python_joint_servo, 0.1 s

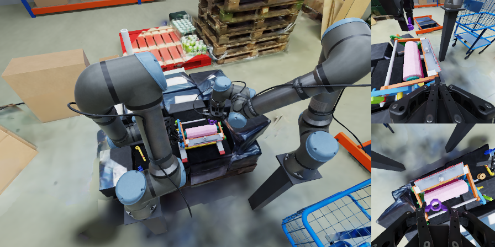R joints -30 -105 -124 -38 88 -98, 360 -48 283, 4 5 -100, 37 93 6, 55. L joints -79 -109 -146 -36 52 -238, 310 155 217, -18 -67 -72, -97 25 1, 0. Camera -264 245 1146, 59 -12 -79, -22 -98 -1
right.servo_j([-0.518, -1.830, -2.159, -0.670, 1.538, -1.712])
right.gripper.move(0.055)
left.servo_j([-1.381, -1.910, -2.540, -0.636, 0.907, -4.154])
left.gripper.move(0.000)

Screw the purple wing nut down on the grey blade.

right.servo_j([-0.485, -1.834, -2.162, -0.658, 1.534, -1.870])
right.gripper.move(0.014)
